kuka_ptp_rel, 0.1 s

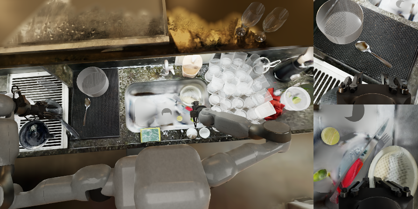R joints 6 18 -88 112 7 -34 -10, 406 -295 59, 45 7 -89, 88 9 46, 14. L joints 27 6 3 -84 -26 15 87, 356 521 366, 11 -37 -92, -90 -43 7, 45. Camera 111 -14 1377, 23 -2 -97, -8 -100 0

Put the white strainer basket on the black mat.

R: PTP_REL {A1 2.28, A2 0.09, A3 0.05, A4 2.09, A5 -1.80, A6 1.38, A7 -4.47}
R: GRIP(0.0)
L: GRIP(44.8)
